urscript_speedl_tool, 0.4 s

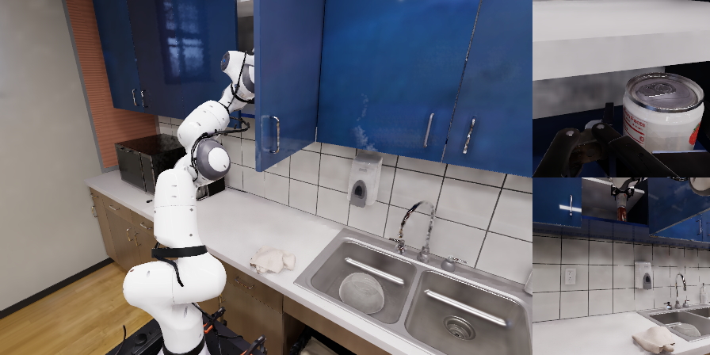R 115 34 1302, 77 16 61, 62 -1 -78, 76. Camera 856, 0 37 93, 100 0 0

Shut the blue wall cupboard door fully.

speedl(in_tool([-0.003, -0.001, -0.008, -0.01, -0.01, 0.01]), a=5)
rq_move(31)
